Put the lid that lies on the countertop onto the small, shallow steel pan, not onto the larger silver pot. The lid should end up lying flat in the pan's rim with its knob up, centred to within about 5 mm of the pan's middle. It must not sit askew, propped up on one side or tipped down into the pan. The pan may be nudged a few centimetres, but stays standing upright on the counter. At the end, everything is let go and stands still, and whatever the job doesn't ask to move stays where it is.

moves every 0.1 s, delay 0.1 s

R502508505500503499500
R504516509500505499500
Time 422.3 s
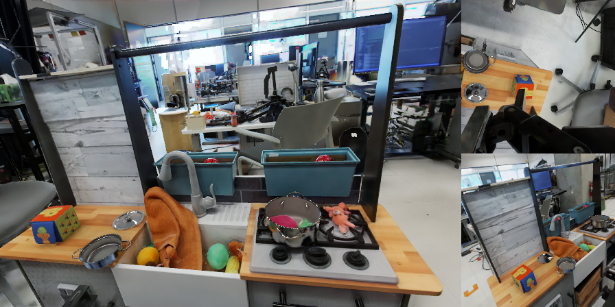C520 R377474336472596499405472486089e402392218

R509534521499511497500
R513549530499517496500
R518564538499521494500
R521573543498524493500
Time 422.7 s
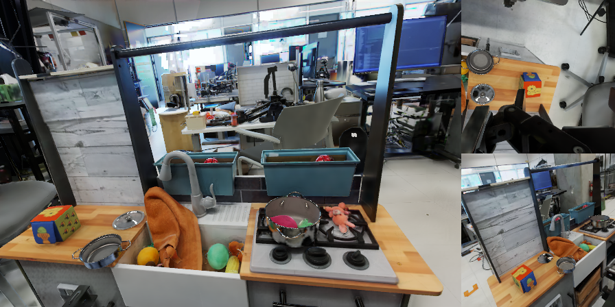C520 R379482341473596502404473496089e402393223

R522577546498525492490
R521577548498526492490
R520577549498526492485
R520575550498526492492
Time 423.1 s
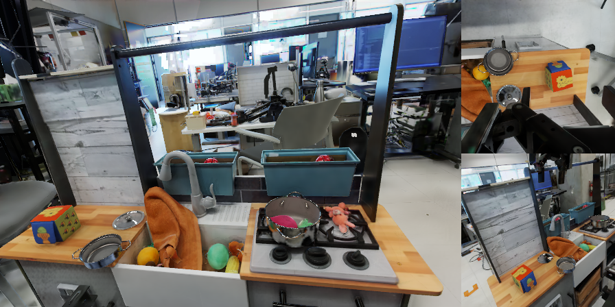C520 R385505353481598506404480521077e401395239

R520574552498526493486
R520573554499526493492
R521574556499526493485
R522575556499526492491
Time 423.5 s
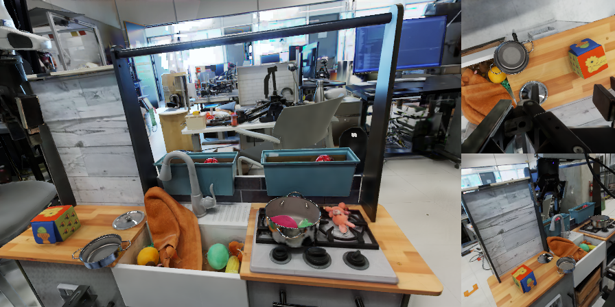C520 R391528365489599508412487546061e400403258

R521577556499526492485
R520578557499526492492
R519579556499526492486
R519579556499526492492
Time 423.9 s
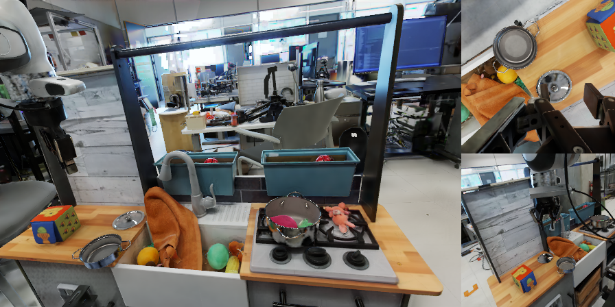C520 R397550377497600507427493568043e397417277

R518578554500525491494
R517576552500524491500
R515569547501518493500
R512563542501512495500
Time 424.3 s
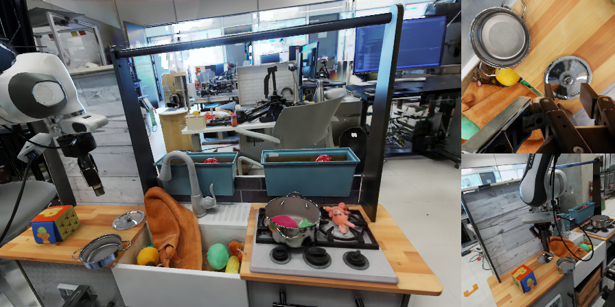C520 R402573388505600505445499584036e393437291

R510551535500507497500
R508542530500504498500
R506529524
R504520519
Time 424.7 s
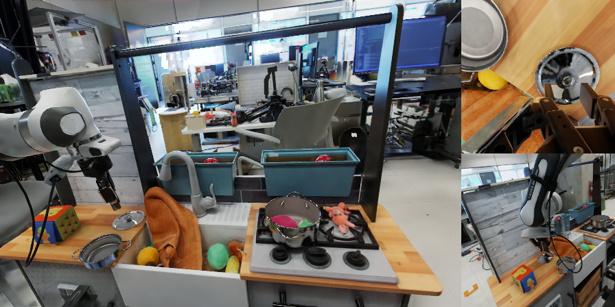C520 R405590396510599506450500587036e392455298

R503510514
R502504509
R501500506
R501498504
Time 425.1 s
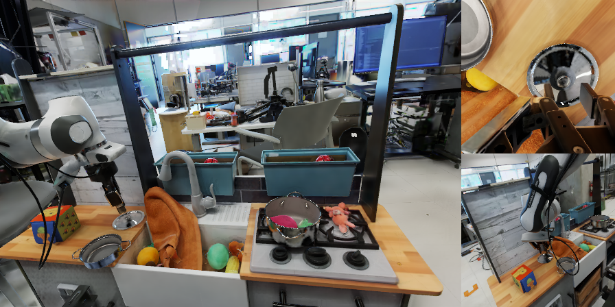C520 R406594399510599506450500587036e393461299

R501498503498502501500
R501498502498502501500
R501499502
hold
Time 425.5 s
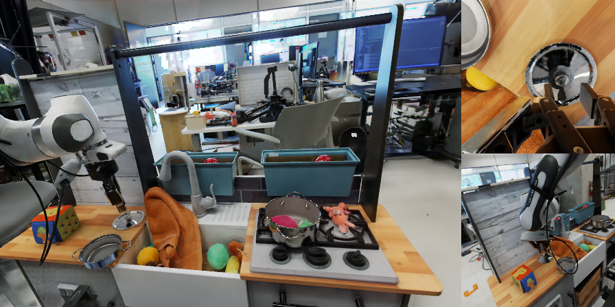C520 R406593400510599505451500587036e393462299

hold
hold
hold
hold
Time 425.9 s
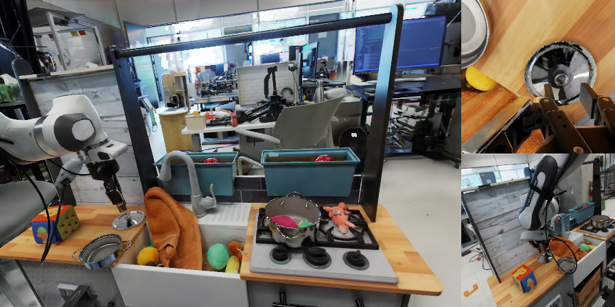C520 R406593400509599505452500588036e393463299

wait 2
R500506500
R501514501
R501521501
R502525502
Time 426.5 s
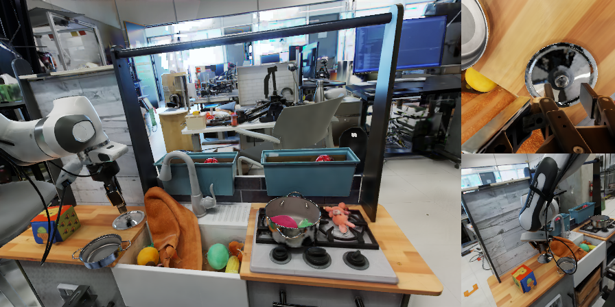C520 R406595400509599504452501588036e393464299

R502524503
R501521504
R500516505
R500512505
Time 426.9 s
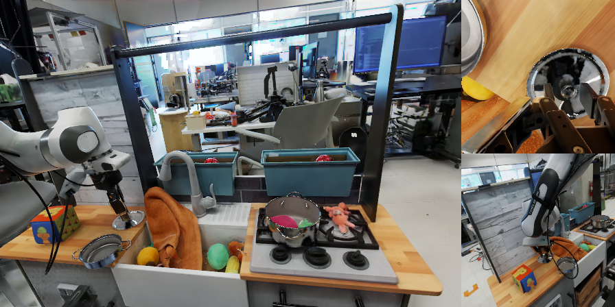C520 R406602399510599503452502588036e394470300

R500507505
R500504505
R500501504
R500500503
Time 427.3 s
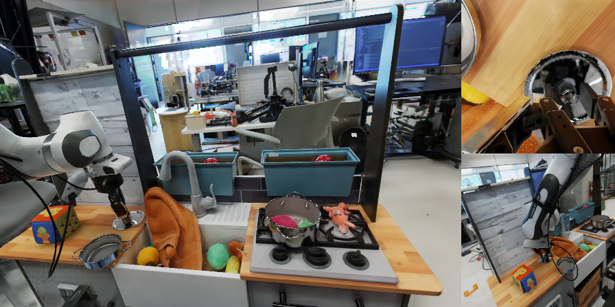C520 R406604400510599504452501588036e394472300

R500500502
hold
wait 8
R499501501501500501464
R499501501501500500464
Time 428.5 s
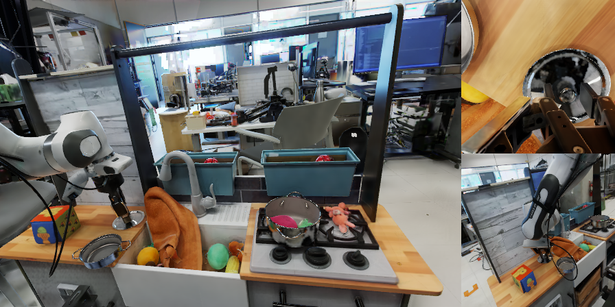C520 R406604401509599504452501588034e394473300

R500500501501500500468
R500500500500500500478
R500500500500500500482
R500500500500500500482
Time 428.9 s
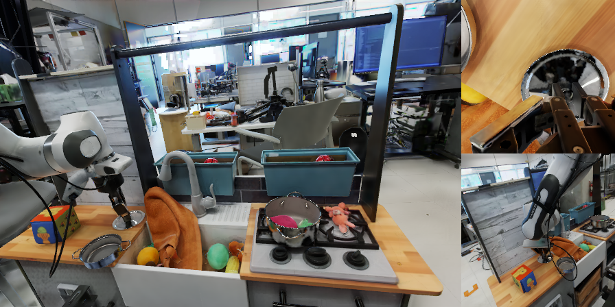C520 R406604401509599505452500588018e394473300

R500500500500500500482
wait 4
R500494497
R500489495
R501476491
R501465485
R501455473
R500450463
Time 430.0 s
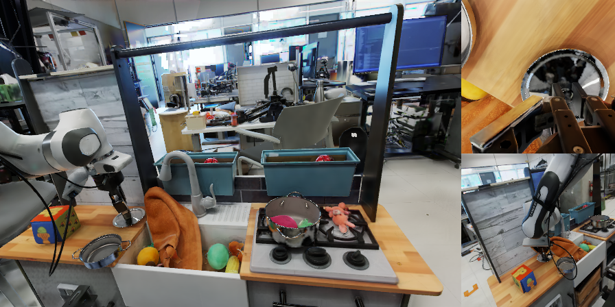C520 R407601401509599507453499588018e394469300

R500459448
R501469437497499500490
R502480429497498500490
R504487426497498499490
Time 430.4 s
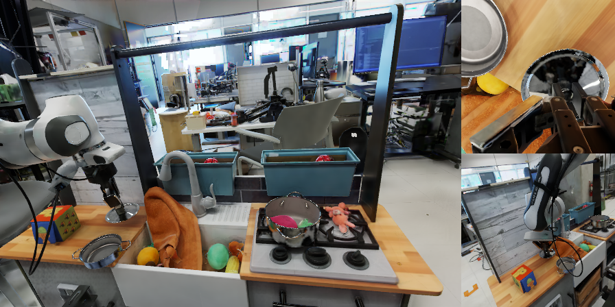C520 R407593393509599507454498589018e393455298

R504489429498498499490
R503488433498498499490
R503487442498497500490
R503486450498497500490
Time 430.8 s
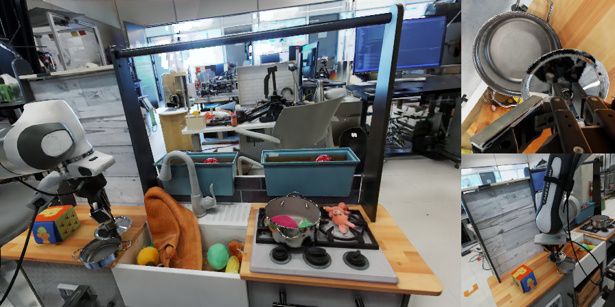C520 R408594377509599506454499589018e391446295

R503485461
R502485469
R500486477
R499487483
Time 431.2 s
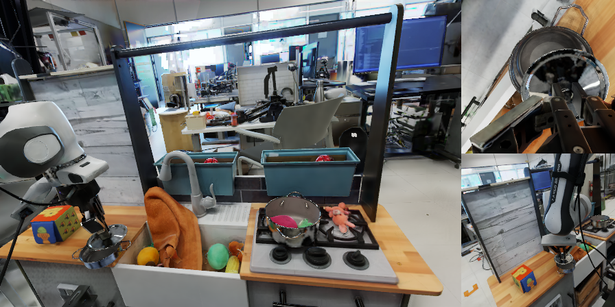C520 R409593368509599505454500589018e391441293

R499488487
R499489489
R499490490
R500490492
